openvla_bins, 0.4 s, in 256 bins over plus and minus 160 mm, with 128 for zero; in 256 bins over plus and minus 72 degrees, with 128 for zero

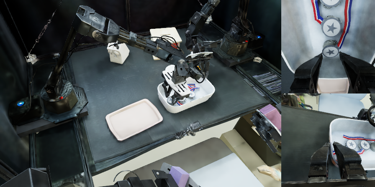R 298 -79 902, 28 94 -18, -88 17 -43, 5. L 129 25 850, -1 68 73, 44 66 -61, 38. Camera 680, 0 -68 -73

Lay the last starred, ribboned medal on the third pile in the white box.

128 128 128 128 128 128 4 125 131 134 128 128 128 101
